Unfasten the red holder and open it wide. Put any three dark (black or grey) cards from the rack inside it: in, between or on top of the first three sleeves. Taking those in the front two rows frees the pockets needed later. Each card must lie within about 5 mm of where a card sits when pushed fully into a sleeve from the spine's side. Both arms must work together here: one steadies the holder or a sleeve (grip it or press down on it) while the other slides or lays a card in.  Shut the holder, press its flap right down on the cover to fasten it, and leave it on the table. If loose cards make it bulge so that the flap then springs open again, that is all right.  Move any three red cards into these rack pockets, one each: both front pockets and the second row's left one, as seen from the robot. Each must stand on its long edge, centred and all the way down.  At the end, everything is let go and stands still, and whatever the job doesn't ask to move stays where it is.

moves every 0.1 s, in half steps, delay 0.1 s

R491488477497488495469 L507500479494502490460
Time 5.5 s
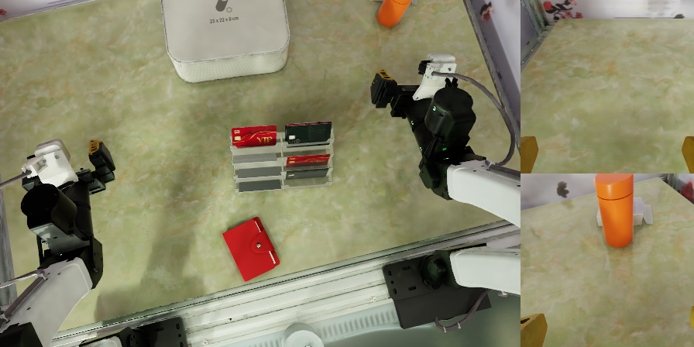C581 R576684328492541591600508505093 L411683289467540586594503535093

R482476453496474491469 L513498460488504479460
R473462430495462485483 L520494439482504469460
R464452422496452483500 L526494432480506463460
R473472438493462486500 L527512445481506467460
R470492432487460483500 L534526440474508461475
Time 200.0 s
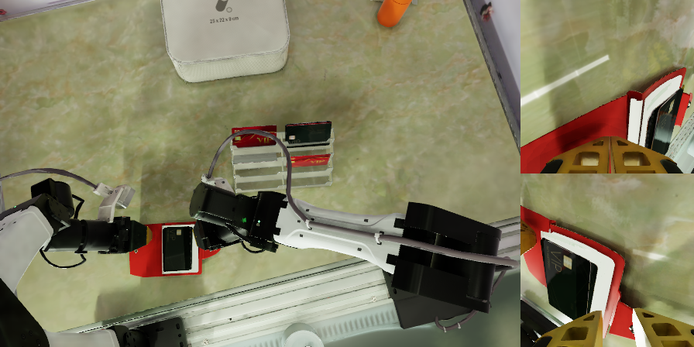C581 R476698247445582483578557524018 L448703248567574501574433503000

hold
hold
hold
hold
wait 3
R507496497500502498482 L498488500499498504500
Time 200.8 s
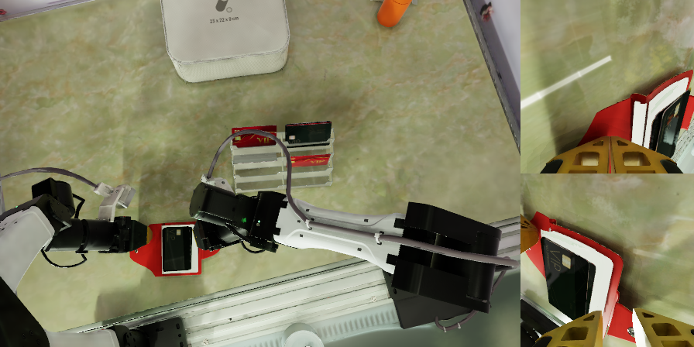C581 R476698247445582483578557524018 L448703248567574501574433502000

R511488496500506498482 L496480499500498508500
R512486484500508498494 L492470498499496512500
R514486474500512498500 L489464495499494514500
R516498458501514496500 L482464480495494513522
R513510452503514495500 L478468462491492512522
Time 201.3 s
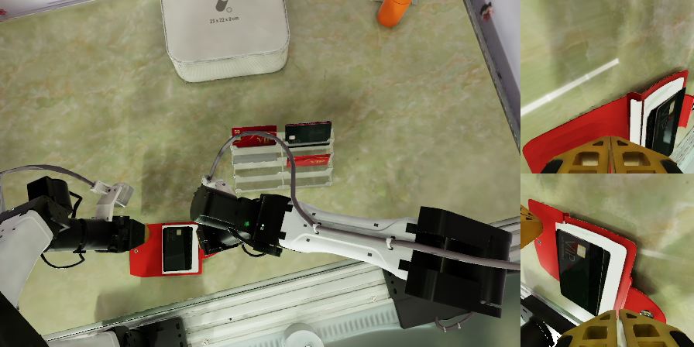C581 R476695244444581483578559522000 L447701249562578503578438499003

R509512453503516495500 L471472446489492512515
R503508460505518497500 L467474439491492512500
R501504480506518499500 L474480451492494508500
R500506492506516501500 L477484456494498509500
R500510498506516501500 L481488459494498507500
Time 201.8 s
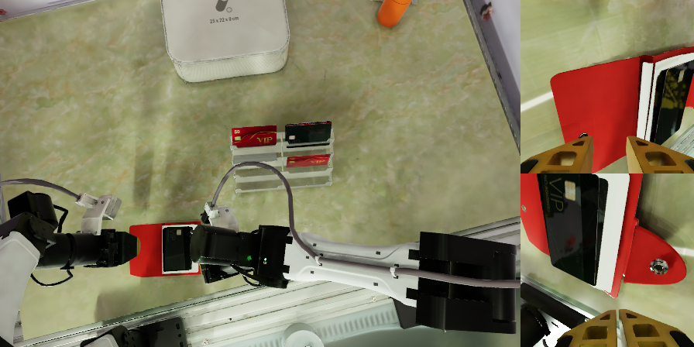C581 R477696233445582484580557519000 L442698242555583504583445503021

R500512500506514499500 L480488461494496507500
R500514498506510499500 L481492465494496507500
R498516502506508499500 L484496472494498507500
R499520506506508499500 L487498475494498507500
R501526506506508499500 L486500478496496509500
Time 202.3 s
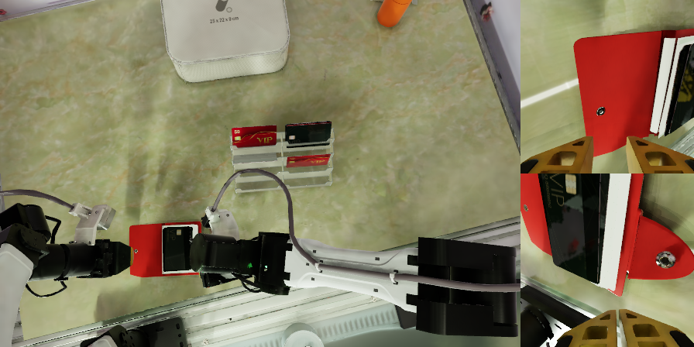C581 R476696232444581486580558516000 L439699238551586503586449505021

R503532505507508497500 L486502482498496510500
R505536505505506495500 L483504486500496510500
R505536505505506495500 L481502494502496509500
R505536505505506495500 L484498500504496509500
R507538506506506493500 L485496505505496507500
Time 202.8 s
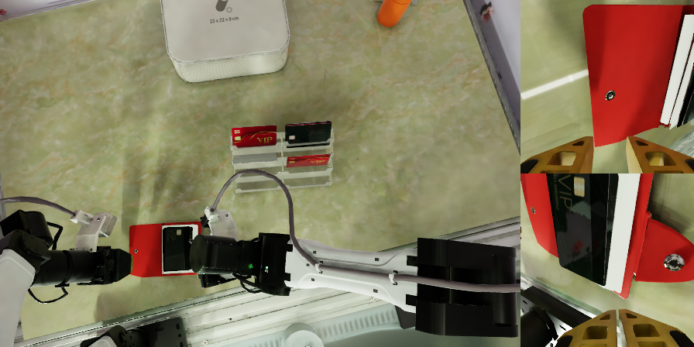C581 R475696232442580486578560516000 L438700234549587500587452506021

R509538504504506491500 L487496505505496505500
R511540505504506491500 L487496505505496505500
R511540505504506491500 L488496506505496505500
R511538505504504491500 L491496504503496505500
R510530502504504493500 L493496503
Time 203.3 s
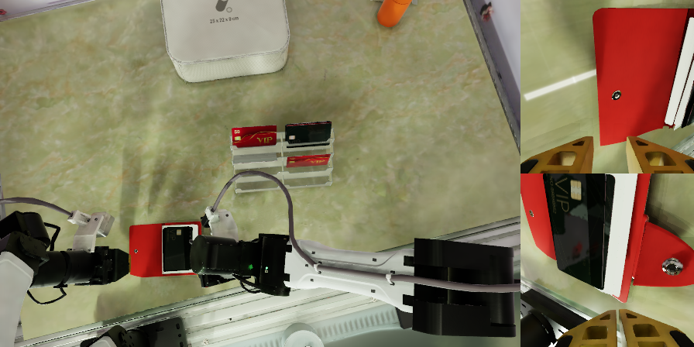C581 R475698232442581488579559516000 L437700235547588502588453506021

R503514503 L496498501
hold
hold
hold
hold
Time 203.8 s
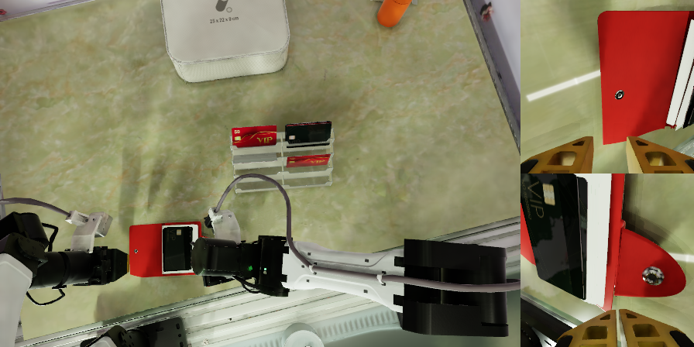C581 R476700232444582490581557515000 L436700235546589502589454506021

hold
R498502500 L502504500
R496506499 L506510501
R494510501 L508514502502500502500
R492510500 L512518501
R492508500 L512516501
R490504500 L512514503
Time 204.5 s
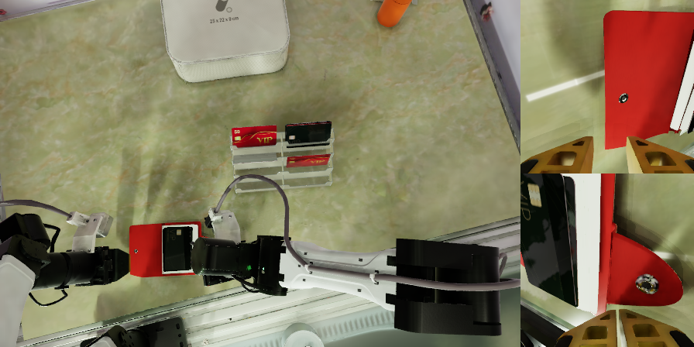C581 R476703232445583490582556515000 L436701235545589503589455508021

R490502500 L510512502
R492504500 L512510501
R492504500 L512508501
R494504499 L510506500
R494506499 L508504500
